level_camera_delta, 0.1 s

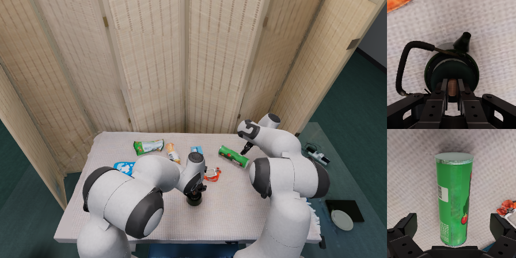R 339 969 739, -21 97 15, -58 0 -82, 85. L 24 1033 489, 0 100 -1, 96 0 -27, 10. Camera 1134, 1 73 68, 100 -2 0

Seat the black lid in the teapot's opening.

R500500500500500500500 L500510502501500500490
